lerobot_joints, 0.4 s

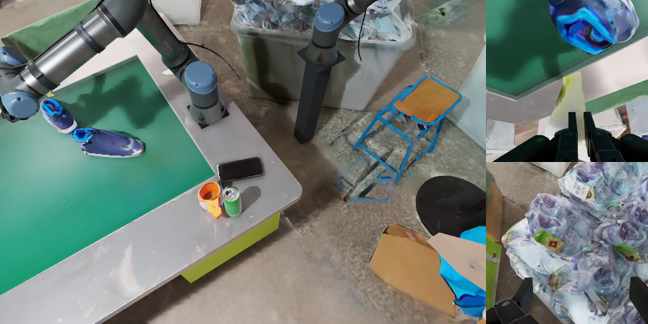R joints -72 -53 -112 -76 83 15, 372 -362 420, 49 2 -87, 1 -100 -1, 88. L joints 5 -110 -85 -105 53 -39, 257 832 237, 64 -34 -69, 56 82 11, 9. Camera -845 591 1106, 43 -22 -87, -52 -85 -4
{"right_j1.pos": -72.2, "right_j2.pos": -53.1, "right_j3.pos": -112.2, "right_j4.pos": -76.1, "right_j5.pos": 82.6, "right_j6.pos": 14.6, "right_grip.pos": 100, "left_j1.pos": 4.6, "left_j2.pos": -109.8, "left_j3.pos": -85.1, "left_j4.pos": -105.0, "left_j5.pos": 52.5, "left_j6.pos": -39.3, "left_grip.pos": 10}

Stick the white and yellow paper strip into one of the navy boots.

{"right_j1.pos": -72.2, "right_j2.pos": -53.1, "right_j3.pos": -112.2, "right_j4.pos": -76.1, "right_j5.pos": 82.6, "right_j6.pos": 14.6, "right_grip.pos": 100, "left_j1.pos": 7.4, "left_j2.pos": -109.8, "left_j3.pos": -86.7, "left_j4.pos": -104.3, "left_j5.pos": 49.2, "left_j6.pos": -39.9, "left_grip.pos": 0}
